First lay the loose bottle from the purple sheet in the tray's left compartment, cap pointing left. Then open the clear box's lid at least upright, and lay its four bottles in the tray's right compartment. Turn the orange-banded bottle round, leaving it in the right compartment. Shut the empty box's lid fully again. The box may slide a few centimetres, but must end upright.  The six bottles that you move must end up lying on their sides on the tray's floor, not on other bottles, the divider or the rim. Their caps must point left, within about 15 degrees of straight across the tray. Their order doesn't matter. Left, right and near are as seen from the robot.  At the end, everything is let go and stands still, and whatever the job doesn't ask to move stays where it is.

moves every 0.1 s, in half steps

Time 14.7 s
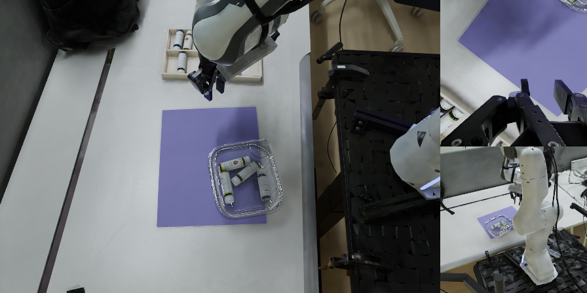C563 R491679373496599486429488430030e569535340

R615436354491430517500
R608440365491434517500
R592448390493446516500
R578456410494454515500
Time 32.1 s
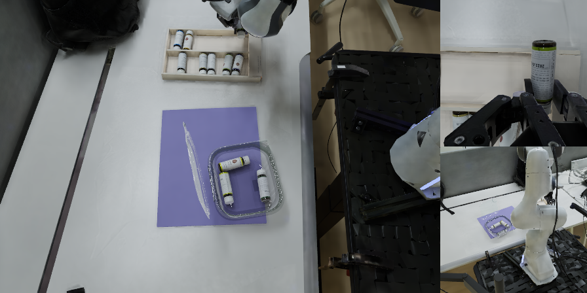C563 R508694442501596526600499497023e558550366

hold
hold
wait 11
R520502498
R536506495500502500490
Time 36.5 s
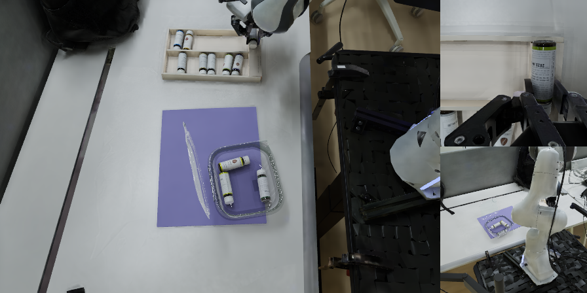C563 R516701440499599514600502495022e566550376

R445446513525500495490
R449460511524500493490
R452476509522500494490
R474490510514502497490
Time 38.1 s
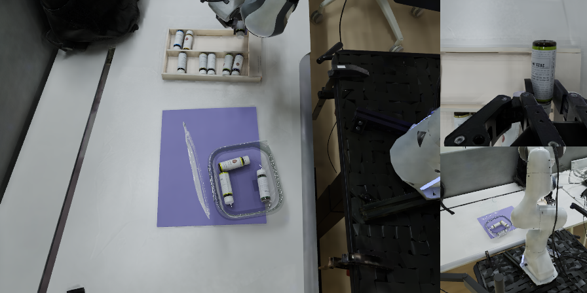C563 R508695442502596527600499495022e559549367

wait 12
R502514496
R503532494501500502490
R503552494
R503568494
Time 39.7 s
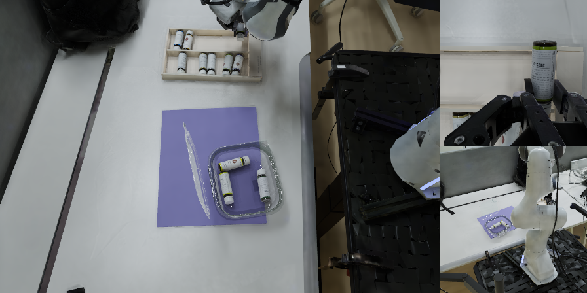C563 R508697441501596527600500495022e558551368

R502566496
R499556498
R496538498
R492524493
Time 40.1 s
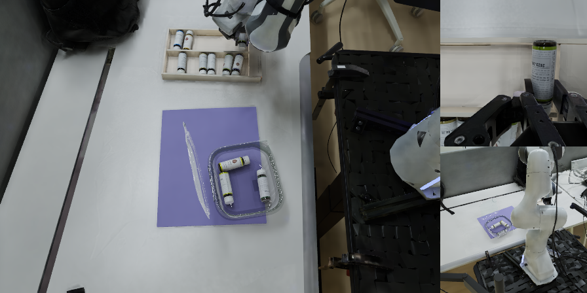C563 R509704440501596527600500495022e555555369

R490516490
R489516485
R494520490495500498490
R497524495487500498490
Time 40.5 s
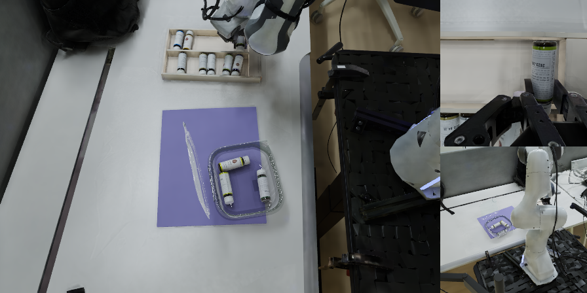C563 R508705438500597526600501495022e555555370

R499528498478500498490
R500530500471498498490
R501528502474498499490
R498524501478498498490
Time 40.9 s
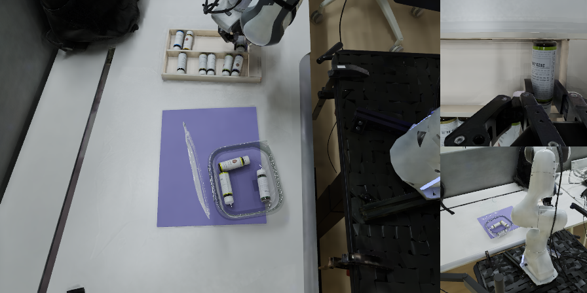C563 R508707439500599517600501494022e559556376

R497520499485498497490
R494518494489498497490
R494516494492498498490
R496514493492498498490
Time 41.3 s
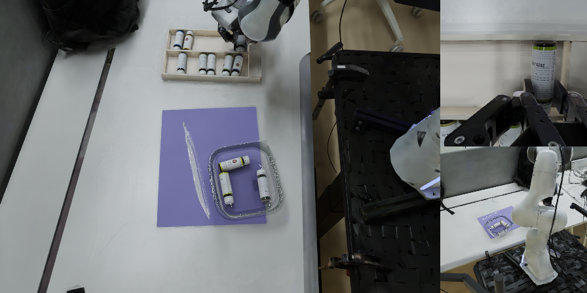C563 R508708439500599513600501494022e561557379

R499514494494498497490
R499512498
R500508500
R500504500
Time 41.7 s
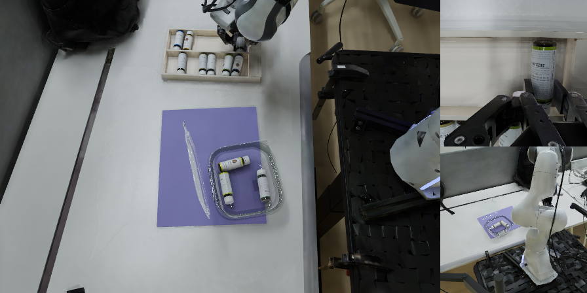C563 R508710438501599511600500495023e560558380

hold
hold
hold
hold
R500498500500500500514
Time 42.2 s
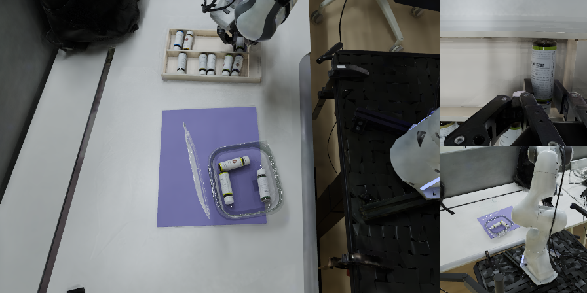C563 R508710438501599511600500495023e560558380

R500498500500500500508
R500478500500500500508
R500456500
R502422487501504502500
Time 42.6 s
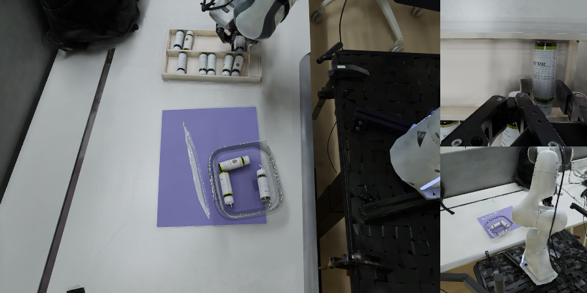C563 R507708439501599511600500495030e561557379

R503392473501508502500
R504398417506524506500
R507414363509542508500
R508440316510554510500
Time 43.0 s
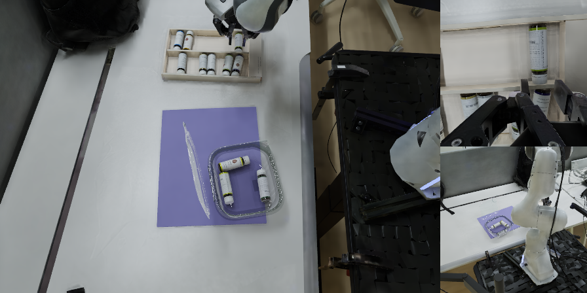C563 R505697430500599512599502483030e564548371

R507456294515560514500
R509462293515562519500
R511462301516562521500
R511462308516562523500
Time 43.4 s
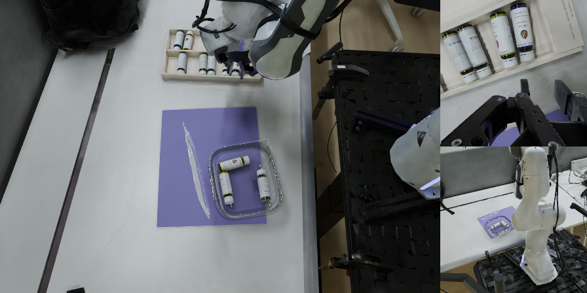C563 R504694400499598520589510455030e562541350

R508460316514562524500
R506466365510546522500
R503466363508546523500
R501466359509550527500
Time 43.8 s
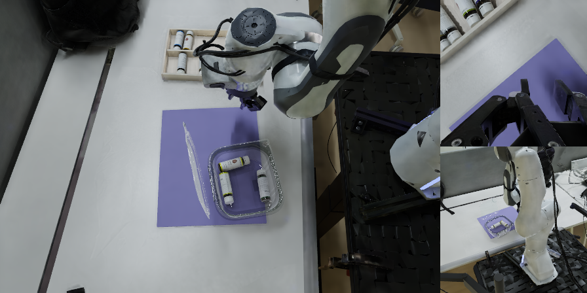C563 R504691377497596527574520435030e564537332

R498466338510556529500
R495466312509558532500
R495470312506556531500
R498472326505554529500
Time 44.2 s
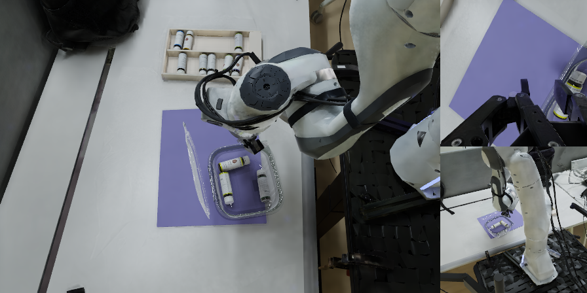C563 R502688351493594533550532420030e571536315

R498474363505546525500
R498476395504540523500
R496478431503532517500
R490480455502524515500
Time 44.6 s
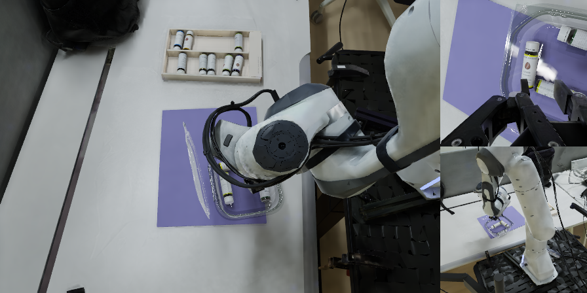C563 R503687334490593537533538413030e578535307

R488484479501516511500
R489486493500512509500
R490488499501508506500
R491488500500506504500
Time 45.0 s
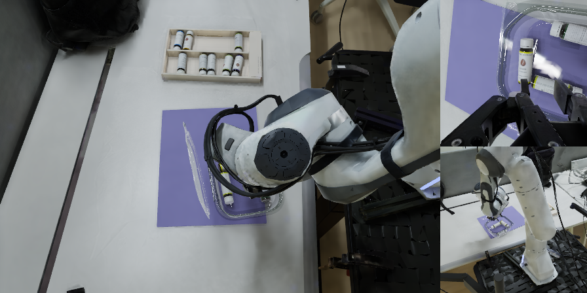C563 R503686332490592537528538412030e579535306

R490488499500504504500
R489488497500504504500
R491490496
R495494496
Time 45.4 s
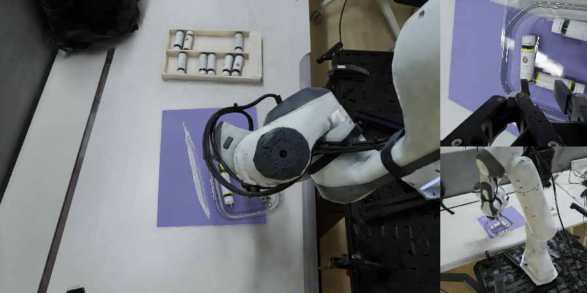C563 R502685332489592537526539412030e579535306

R499496498
hold
hold
hold
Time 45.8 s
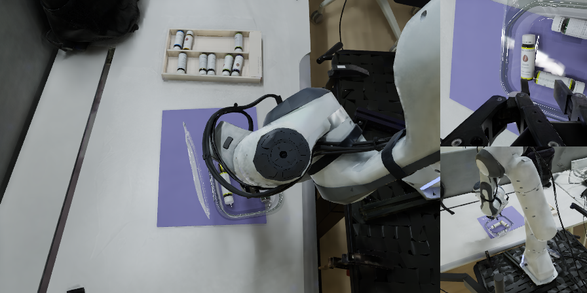C563 R502685332489592538526539412030e580535305

hold
hold
R499500507492500498469
R498498513485500494469
R495496528470500492472
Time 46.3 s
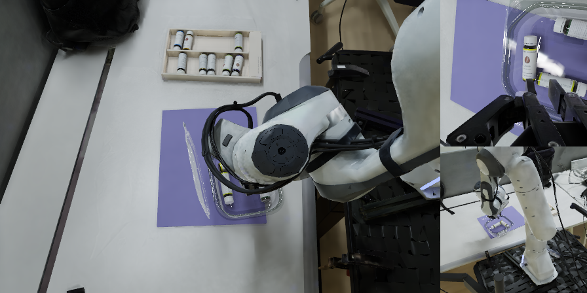C563 R502685333490593536526538411014e579535308

R492494534456498488482
R489510538453498490491
R485526538455496493500
R488550527469496499500
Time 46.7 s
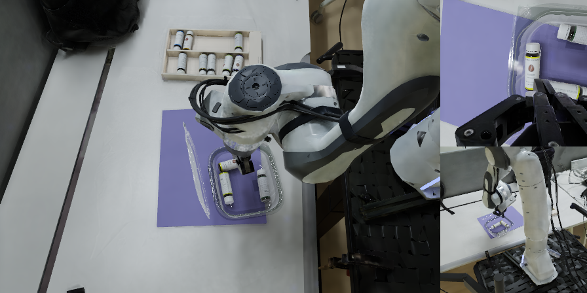C563 R502687340498599517526517405000e573534319

R493572520483494503500
R495580512495494503500
R496586509
R494576510
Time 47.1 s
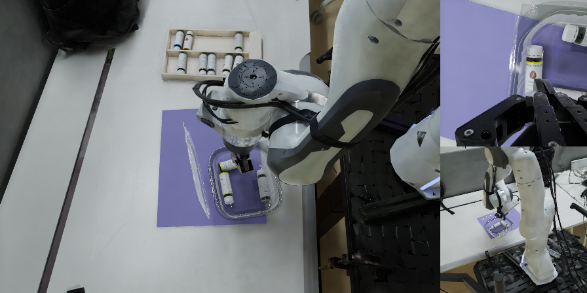C563 R502695341497599511527512404000e566537321

R493564511
R493552511
R493542508
R495538507
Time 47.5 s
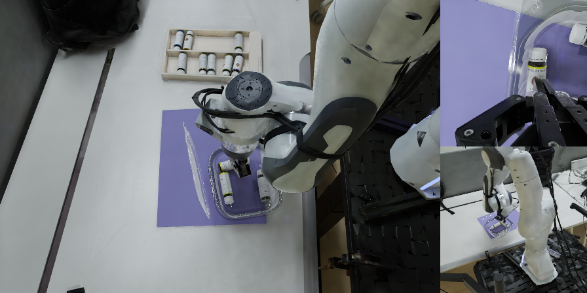C563 R501701342498599512528512405000e560542320

R497534506
R499528507
R499524507
R499520507
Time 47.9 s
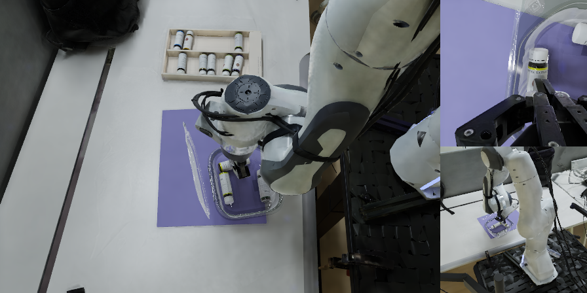C563 R501703342498599512528512405000e558543320

R501518506
R501516506
R501516506
R503514505
